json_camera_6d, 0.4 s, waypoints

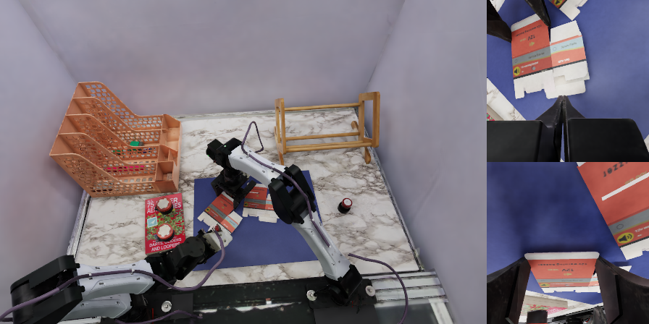R -54 134 1020, 3 60 80, 77 49 -40, 78. L -98 245 907, 52 -32 79, 64 76 -11, 0. Camera 934, -2 -56 -83
{"right": {"position": [-0.054, 0.134, 1.020], "rotation": [0.632, -0.635, 0.444, 0.774, 0.493, -0.397], "gripper": 0.078}, "left": {"position": [-0.098, 0.245, 0.907], "rotation": [0.569, -0.562, -0.601, 0.636, 0.764, -0.112], "gripper": 0.000}}

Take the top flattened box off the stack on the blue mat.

{"right": {"position": [-0.053, 0.127, 1.016], "rotation": [0.643, -0.637, 0.425, 0.765, 0.512, -0.391], "gripper": 0.073}, "left": {"position": [-0.089, 0.232, 0.914], "rotation": [0.524, -0.557, -0.644, 0.658, 0.745, -0.108], "gripper": 0.000}}
